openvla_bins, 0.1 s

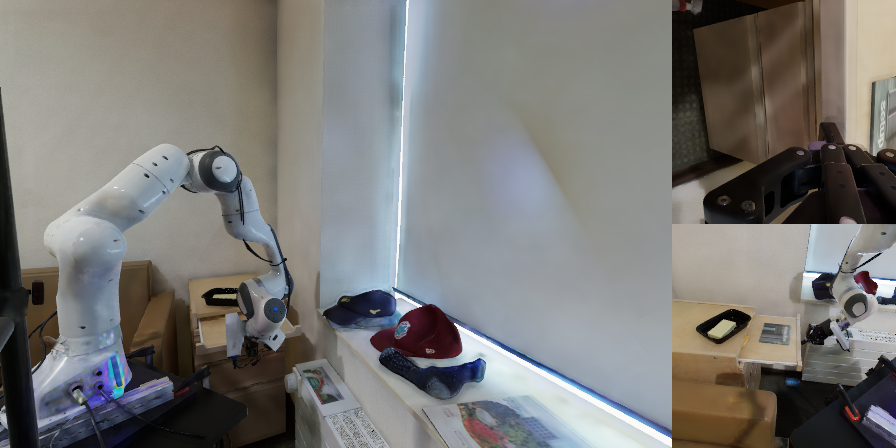R -329 438 1200, -44 55 71, -18 -83 53, 0. Camera 543, 1 -99 -13

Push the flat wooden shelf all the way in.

123 127 138 137 128 131 0
